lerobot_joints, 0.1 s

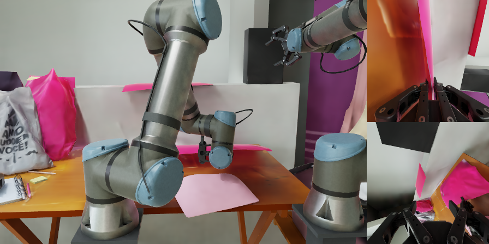R joints -88 -69 -121 -24 126 69, 468 -267 469, 66 59 -47, -35 -31 -88, 88. L joints -127 -118 -121 -134 -114 85, 477 -87 76, 96 -20 -18, 18 -4 98, 15. Camera -734 139 447, 98 -4 -20, -4 -100 -1
{"right_j1.pos": -87.7, "right_j2.pos": -68.7, "right_j3.pos": -121.1, "right_j4.pos": -24.3, "right_j5.pos": 125.9, "right_j6.pos": 68.8, "right_grip.pos": 100, "left_j1.pos": -127.1, "left_j2.pos": -117.5, "left_j3.pos": -121.1, "left_j4.pos": -133.7, "left_j5.pos": -113.7, "left_j6.pos": 84.7, "left_grip.pos": 17}

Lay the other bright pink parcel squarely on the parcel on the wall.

{"right_j1.pos": -87.7, "right_j2.pos": -68.7, "right_j3.pos": -121.1, "right_j4.pos": -24.3, "right_j5.pos": 125.9, "right_j6.pos": 68.8, "right_grip.pos": 100, "left_j1.pos": -127.5, "left_j2.pos": -115.7, "left_j3.pos": -125.5, "left_j4.pos": -122.7, "left_j5.pos": -114.5, "left_j6.pos": 88.0, "left_grip.pos": 0}
